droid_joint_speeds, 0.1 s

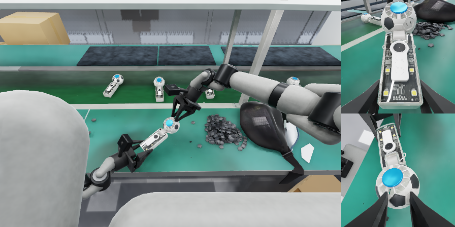R joints -47 21 -52 -75 4 9 -79, 504 38 143, -34 54 -77, 91 41 -11, 26. L joints -20 60 -70 -85 34 -48 -8, 419 149 66, 62 -77 -18, -78 -62 -8, 45. Torso joints 601. Base. Camera 61 60 615, 70 0 -72, 0 -100 1

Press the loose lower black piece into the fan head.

[0.04, -0.04, 0.01, 0.05, -0.05, -0.02, 0.04, 0.69, 0.00, 0.01, -0.01, -0.01, -0.01, 0.01, 0.01, 1.00, 0.000, 0.000, 0.000, 0.00]
